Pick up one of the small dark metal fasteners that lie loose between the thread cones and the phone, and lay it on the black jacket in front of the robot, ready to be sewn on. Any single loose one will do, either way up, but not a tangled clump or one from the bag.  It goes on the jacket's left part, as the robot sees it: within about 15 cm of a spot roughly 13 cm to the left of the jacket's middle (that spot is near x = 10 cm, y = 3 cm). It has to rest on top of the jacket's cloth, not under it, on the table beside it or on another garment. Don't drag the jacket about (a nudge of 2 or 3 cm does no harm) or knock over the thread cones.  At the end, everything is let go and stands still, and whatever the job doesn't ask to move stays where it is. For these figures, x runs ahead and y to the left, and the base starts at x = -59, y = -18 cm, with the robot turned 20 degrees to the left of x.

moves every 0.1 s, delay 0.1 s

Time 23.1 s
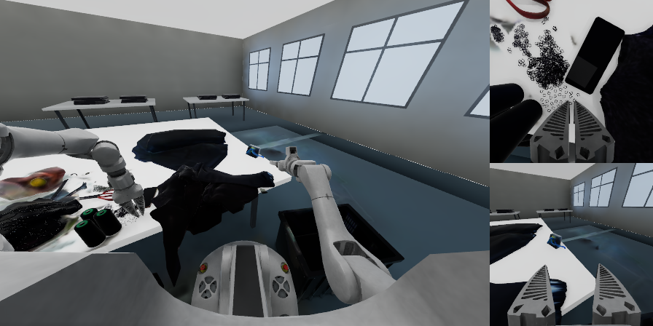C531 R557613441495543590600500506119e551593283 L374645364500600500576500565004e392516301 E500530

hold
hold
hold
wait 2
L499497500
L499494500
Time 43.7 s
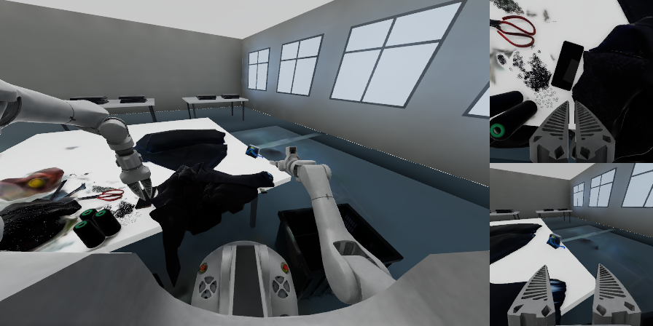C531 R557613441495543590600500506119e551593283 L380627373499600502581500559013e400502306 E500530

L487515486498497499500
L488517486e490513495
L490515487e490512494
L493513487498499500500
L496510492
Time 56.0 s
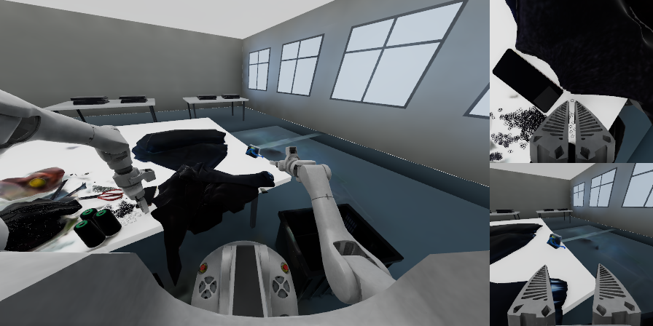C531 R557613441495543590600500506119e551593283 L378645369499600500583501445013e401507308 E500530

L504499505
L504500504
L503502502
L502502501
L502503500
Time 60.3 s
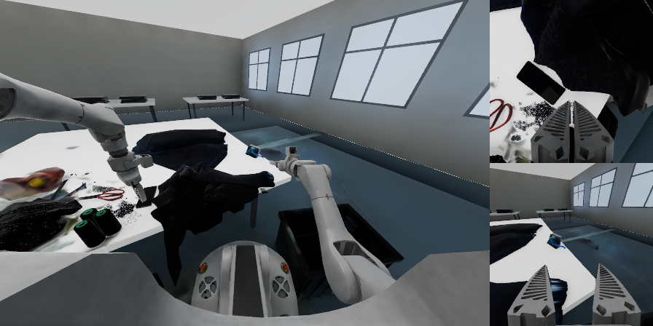C531 R557613441495543590600500506119e551593283 L380627371500600500583500444007e401497305 E500530

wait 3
L500500501
L501500501
L502500502
L504500503
L505500504
L506501504
L507501505
L508500505
L509500506
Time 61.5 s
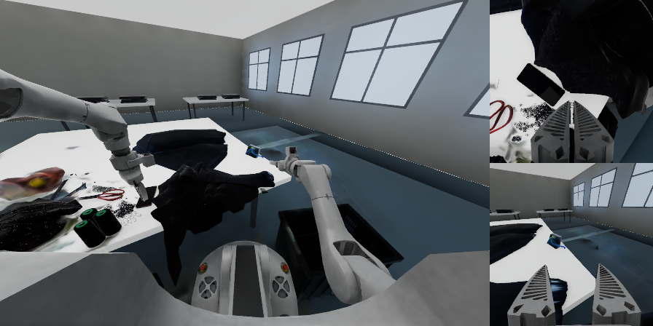C531 R557613441495543590600500506119e551593283 L382627373500600500583500444007e402497306 E500530

L509500507
L510501507
L511501507
L512501508
L513501509
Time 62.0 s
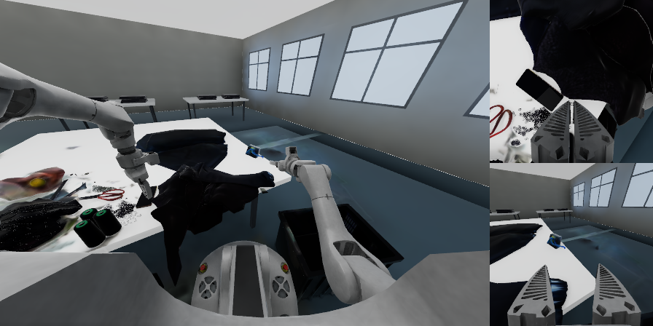C531 R557613441495543590600500506119e551593283 L386626376500600500583500444007e405497309 E500530

L513501509
L513501509
L514501509
L515501509
L515502509
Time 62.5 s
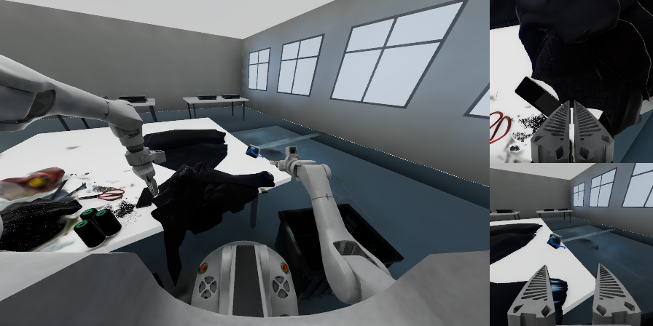C531 R557613441495543590600500506119e551593283 L391626381500600500583500444007e409498312 E500530

L515502509
L515503509
L516503509
L515503508
L515503508
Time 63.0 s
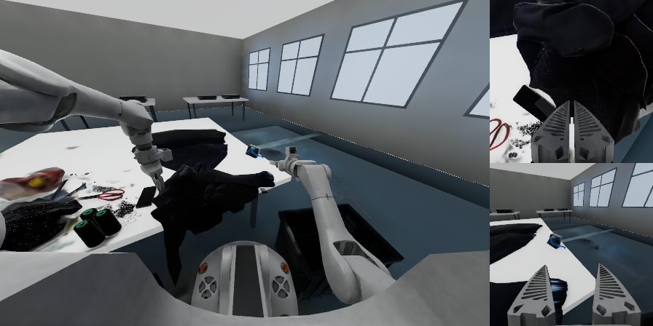C531 R557613441495543590600500506119e551593283 L397626385500600500583501444007e414500316 E500530

L515503508
L515503508
L514504507
L513504507
L513504506
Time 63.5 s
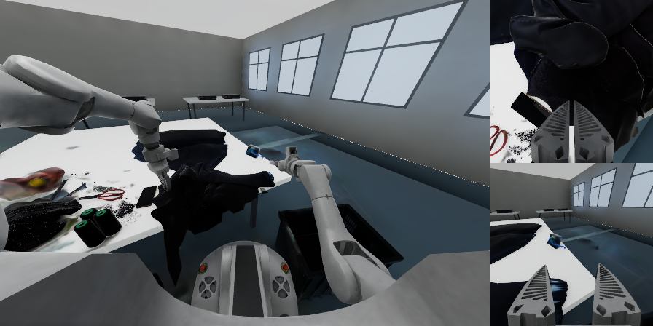C531 R557613441495543590600500506119e551593283 L402627390499600500583501444007e419502319 E500530

L512504506
L511504505
L510503504e503506503
L508503502e500504501
L504505500
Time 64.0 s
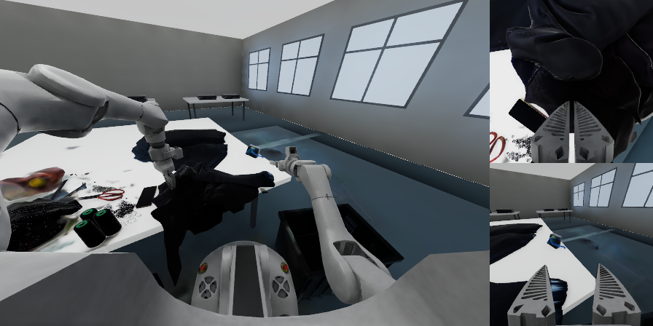C531 R557613441495543590600500506119e551593283 L406628392500600501583500444007e423505321 E500530

L504504501
L506502503
L506502502
L505502502
L504502501
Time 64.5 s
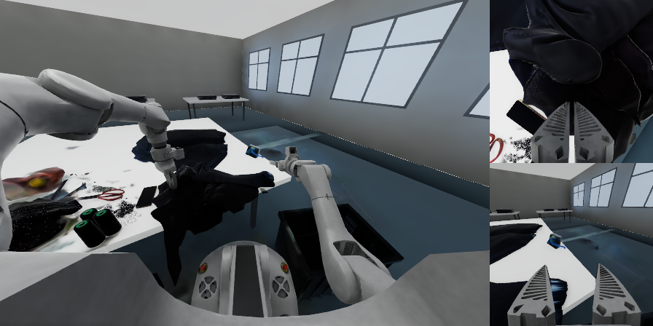C531 R557613441495543590600500506119e551593283 L407628393500600500583500444007e424506321 E500530

L503502501
L503502501
L503502501
L503502500
L503501500
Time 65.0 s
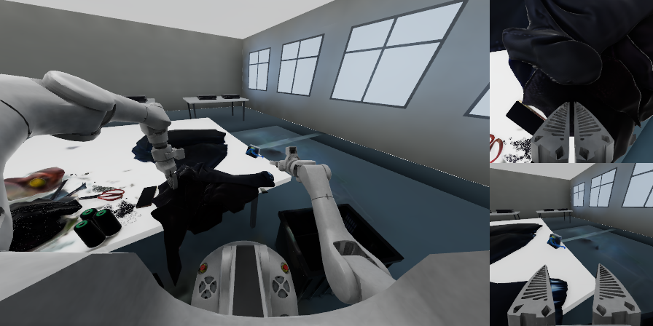C531 R557613441495543590600500506119e551593283 L408629393500600500583500444007e425506322 E500530

hold
hold
hold
L500501500500499500518
L500501500500499500518
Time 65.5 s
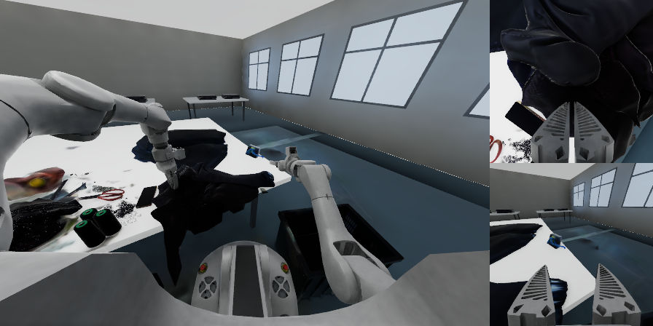C531 R557613441495543590600500506119e551593283 L408629393500600500583500444013e424505321 E500530

L500489498500500500511
L501478497
L501460492
L503448486
L502463492
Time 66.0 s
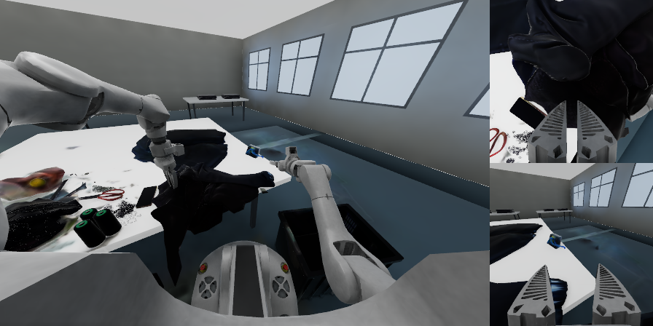C531 R557613441495543590600500506119e551593283 L410617389500600499583500444023e422499319 E500530

L499484499
L498498500
hold
hold
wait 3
L489503493500500500477
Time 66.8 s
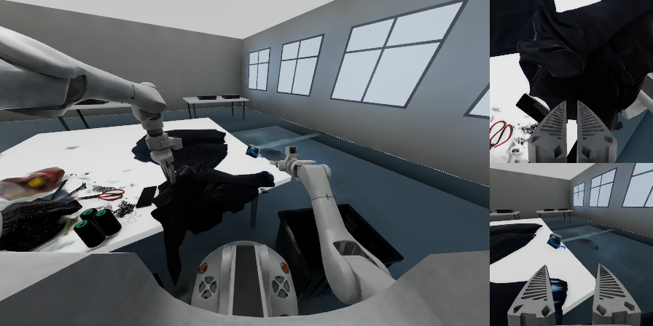C531 R557613441495543590600500506119e551593283 L410613389500600500583500444023e418493315 E500530

L479506487500500500477
L472507483500500500493
L470507483
L471507483
L472507484
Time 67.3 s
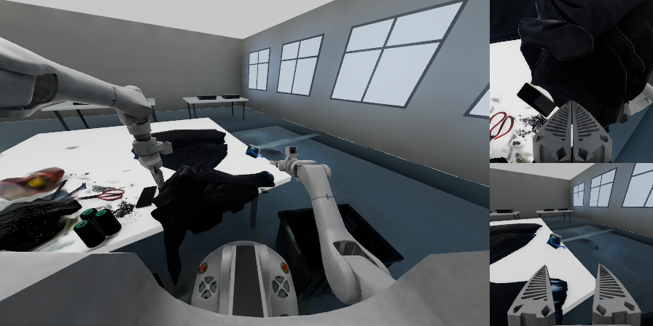C531 R557613441495543590600500506119e551593283 L397616380500600499583500445000e409492310 E500530

L471507483
L472507484
L473510484
L474514484
L475515484
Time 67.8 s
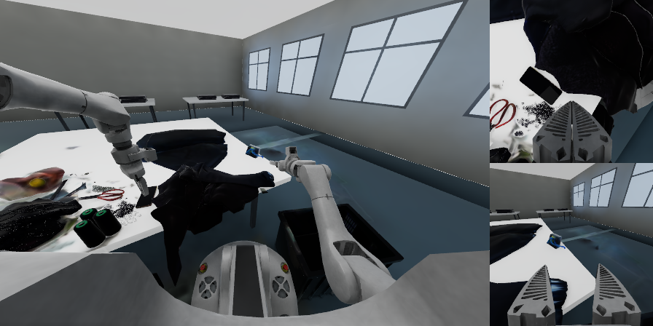C531 R557613441495543590600500506119e551593283 L383622370499600500583500445000e400494303 E500530

L481520488
L487523491
L489524491
L490521492
L493514495
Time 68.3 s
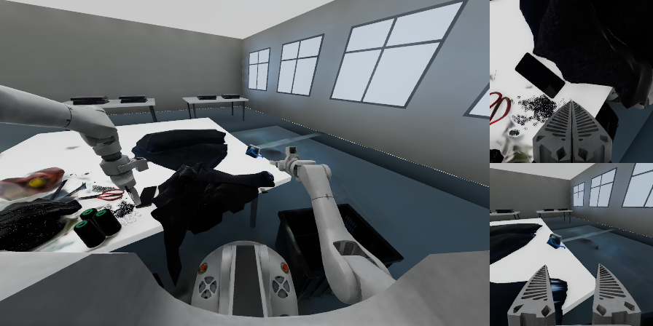C531 R557613441495543590600500506119e551593283 L376631366500600500583500445000e395498300 E500530

L494512496e494509497
L495511497e494509498
L497513493
L497510495
L498508499
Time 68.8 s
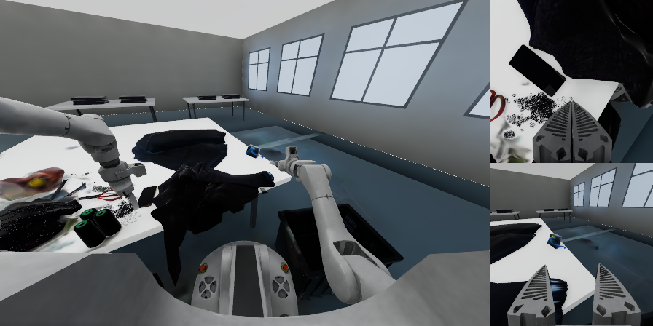C531 R557613441495543590600500506119e551593283 L374635363500600500583500445000e393501299 E500530

L498507500
L498507500
L498507500
L499505501
L501502501
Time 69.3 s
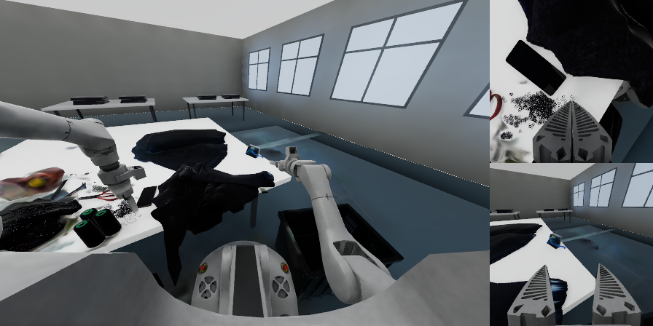C531 R557613441495543590600500506119e551593283 L372638363500600500583500445000e393503299 E500530

L501501502
L502501502
L502501502
L502501501
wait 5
L502506504
L504512508
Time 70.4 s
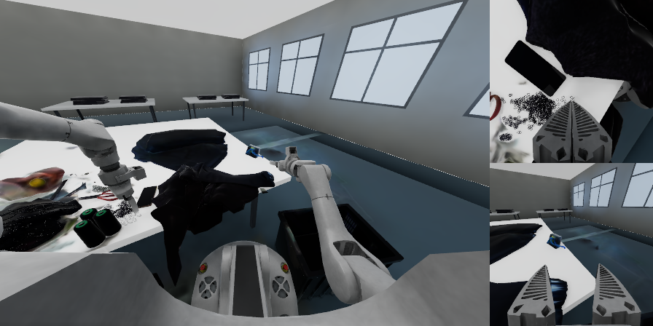C531 R557613441495543590600500506119e551593283 L373639364500600500583500444000e394504300 E500530

L505514508
L504513505
L503509503
L502506502
L501504502
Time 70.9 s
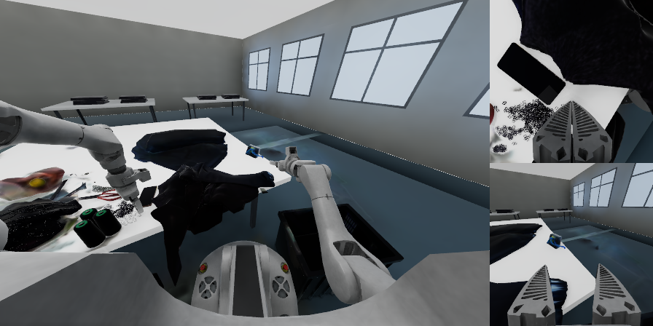C531 R557613441495543590600500506119e551593283 L375644366500600500583500444000e396507304 E500530

L501503501
L500502500
L500502500
hold
L501501501
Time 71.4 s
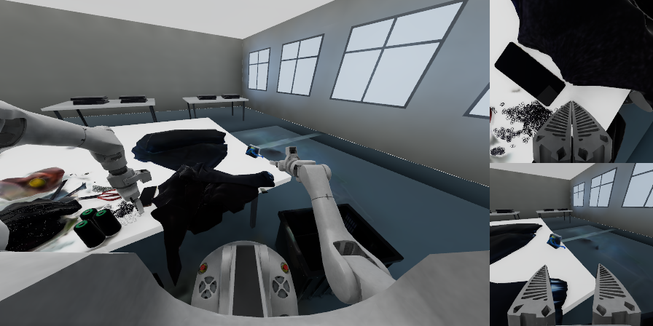C531 R557613441495543590600500506119e551593283 L375645366500600500583500444000e397508305 E500530

L501501501
hold
L501501502
L501500503
L503500503
L504500504
L504501504
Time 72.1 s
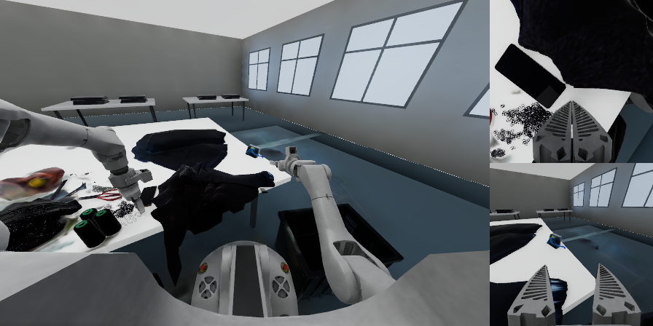C531 R557613441495543590600500506119e551593283 L376645368499600500583501444000e398508306 E500530

L504501503
L503501502
L502500501
L502498500
L502496500
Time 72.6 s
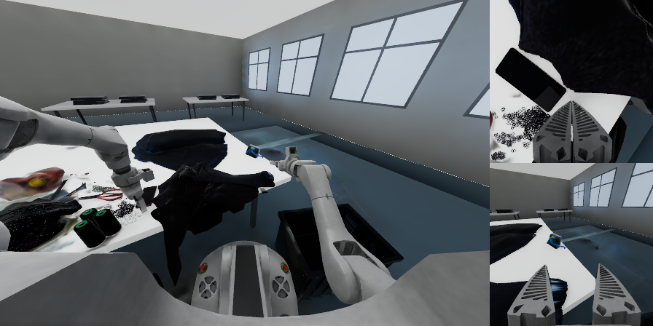C531 R557613441495543590600500506119e551593283 L376645369499600500583501444000e399508306 E500530

L501488498
L498480497
L494470495500499500525
L493463493500499500525
L493464493500499500519
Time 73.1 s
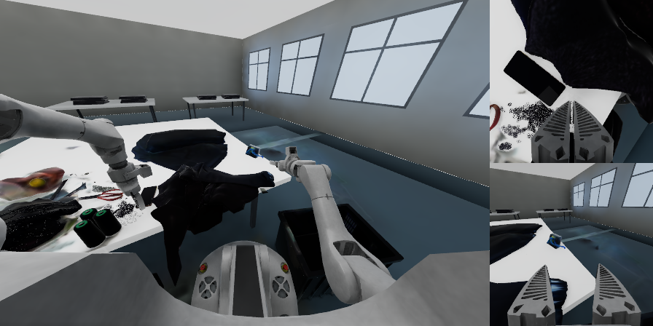C531 R557613441495543590600500506119e551593283 L376635367500600500583500444021e396503303 E500530

L493468494e487485480
L495482496e490493486
L498495496
L498499497
L498499499
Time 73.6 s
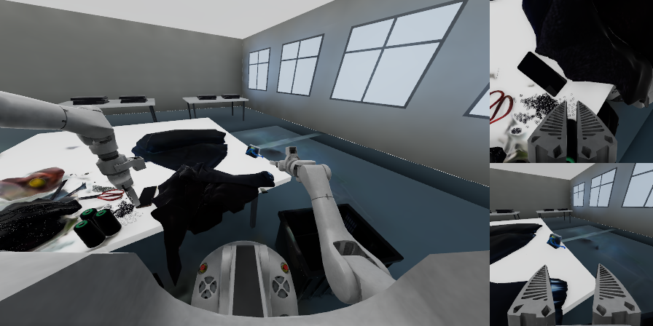C531 R557613441495543590600500506119e551593283 L375628366501600500583500445023e393499298 E500530

L498499499
L498499499
L498499499
hold
hold
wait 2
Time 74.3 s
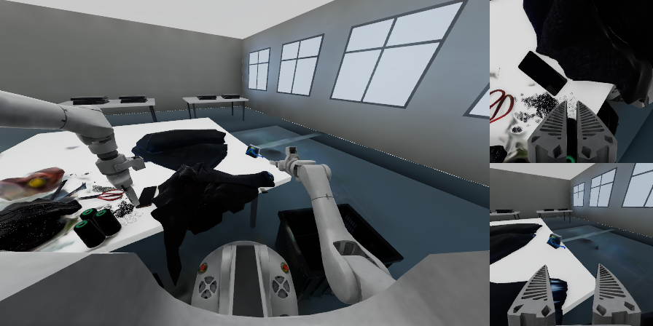C531 R557613441495543590600500506119e551593283 L374627366500600500583500445023e393499298 E500530

hold
hold
hold
hold
hold
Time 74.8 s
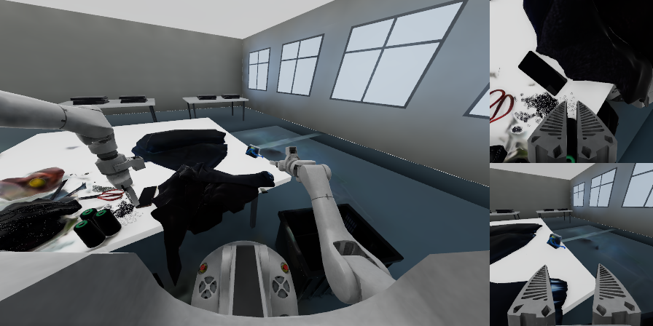C531 R557613441495543590600500506119e551593283 L374627366500600500583500445023e393499298 E500530

hold
hold
hold
hold
hold
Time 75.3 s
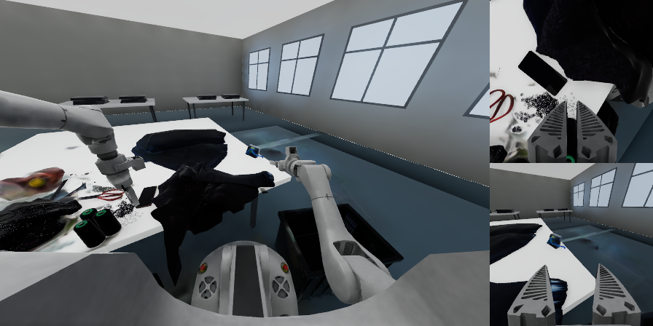C531 R557613441495543590600500506119e551593283 L374627366500600500583500445023e393499298 E500530

done
